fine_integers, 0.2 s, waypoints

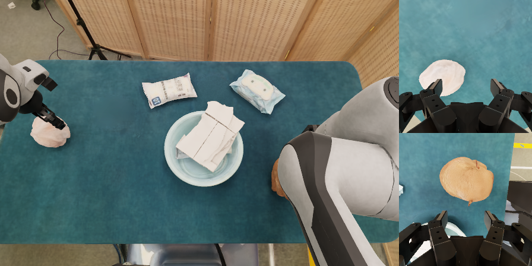R 388 -261 274, 0 -1 -100, -100 -7 0, 59. L 516 456 167, 0 0 -100, -51 -86 0, 78. Camera 229 -11 849, 36 1 -93, 6 -100 1
38758,-26105,27379,22909,-21413,54,5935,51566,45622,16654,-30276,8361,40,7762

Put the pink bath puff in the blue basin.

38764,-26093,27473,22885,-21387,128,5920,52523,50357,16218,-30298,8465,26,8351
